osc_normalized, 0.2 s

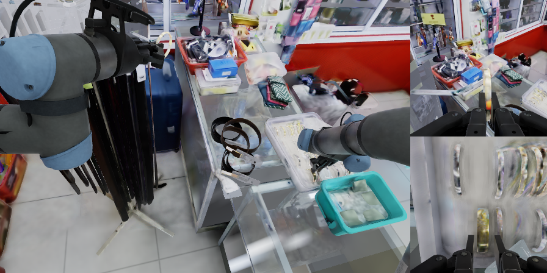R 463 -708 99, 0 0 -100, 0 -100 0, 24. L 585 -58 639, 69 -62 -38, -67 -74 1, 7. Camera 81 -5 972, 57 -24 -79, -24 -96 12

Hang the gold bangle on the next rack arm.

[0.003, 0.003, -0.024, 0.000, 0.000, 0.000, 0.45, 0.054, 0.041, -0.010, 0.000, 0.000, 0.000, 1.00]
